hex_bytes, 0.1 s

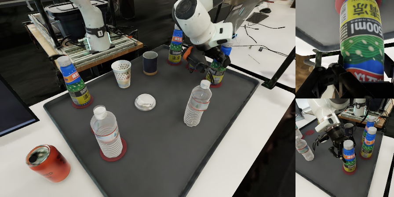R 334 356 590, 64 72 27, -39 -1 92, 64. Camera 477, -1 71 71, 100 1 0

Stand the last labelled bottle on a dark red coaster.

7FB7FE8028027F77FEA80
